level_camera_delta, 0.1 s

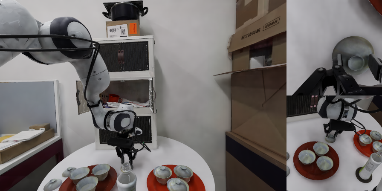R -110 430 680, -1 100 -1, -94 -1 34, 45. Camera 459, 0 6 100, 100 4 0

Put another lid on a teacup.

R497497502500502499499
